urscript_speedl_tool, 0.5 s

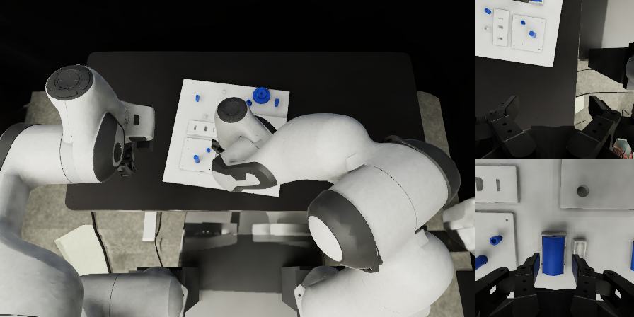R -13 1035 343, 1 100 0, 99 0 -14, 41. L -249 780 266, 1 100 0, 2 0 -100, 85. Camera 1108, 0 95 31, 100 0 0

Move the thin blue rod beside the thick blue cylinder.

speedl(in_tool([-0.005, 0.127, -0.006, 0.00, 0.01, -0.06]), a=5) # right
rq_move(174) # right
speedl(in_tool([0.000, 0.000, 0.000, 0.00, 0.00, 0.00]), a=5) # left
rq_move(0) # left
